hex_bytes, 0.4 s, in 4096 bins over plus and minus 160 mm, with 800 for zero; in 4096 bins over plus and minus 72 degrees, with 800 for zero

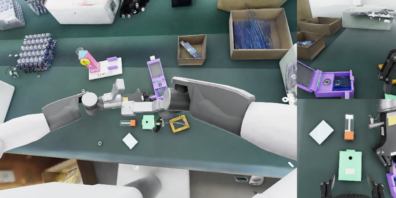R -102 677 160, -38 93 2, 6 0 100, 70. L -120 721 271, 89 41 19, 21 0 -98, 10. Camera 737, -17 92 34, 98 18 0

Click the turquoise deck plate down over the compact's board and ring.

7FF7FB874803803800000800800800800800800FFF
